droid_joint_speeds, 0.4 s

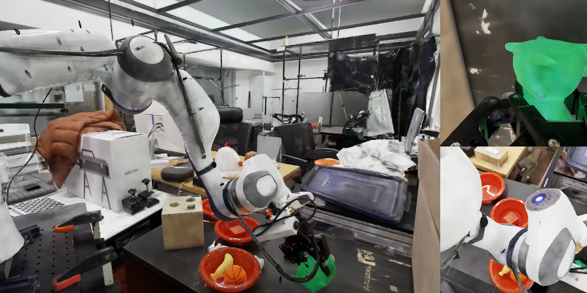R joints 8 77 -32 -85 -9 171 -1, 665 -293 67, 17 -53 -83, -14 82 -55, 48. Camera 153 -585 525, 56 80 -21, 82 -58 -2

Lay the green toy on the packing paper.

[0.00, 0.10, -0.01, 0.07, 0.01, 0.00, 0.08, 0.91]
